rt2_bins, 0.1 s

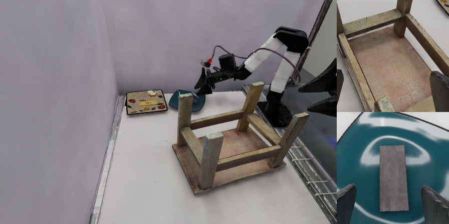R 375 -426 89, 95 2 -31, 2 -100 -1, 63. L 162 32 336, 96 -26 -9, -25 -96 9, 85. Camera 583 472 644, -5 -79 -61, -100 6 0

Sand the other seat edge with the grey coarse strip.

0 128 128 128 128 128 128 68 128 128 127 128 127 128 0
